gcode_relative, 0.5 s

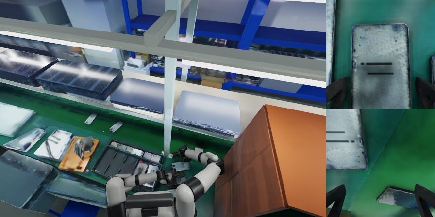R 414 -273 60, 3 -29 -96, 99 10 0, 89. L 242 -168 16, 7 -52 -85, -99 -10 -2, 88. Camera -104 -43 1264, 67 -3 -74, -4 -100 0

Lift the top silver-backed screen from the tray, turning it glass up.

T1 G91 G1 X0.0 Y0.0 Z0.0 A0.0 B0.0 C0.0 S90.0
T2 G91 G1 X-1.4 Y-0.2 Z19.4 A0.1 B0.1 C-0.1 S89.9
